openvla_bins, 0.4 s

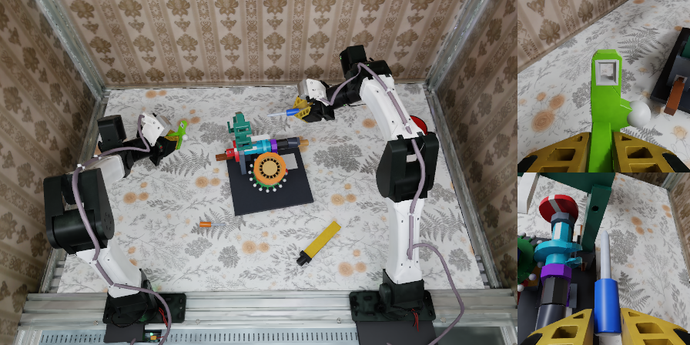R 105 -163 971, -84 24 49, -13 -96 25, 15. L -241 -100 1032, 66 -35 67, 66 69 -30, 12. Camera 965, -2 -50 -87

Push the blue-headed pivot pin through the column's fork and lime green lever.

105 142 146 126 126 123 0 146 131 118 171 133 158 0
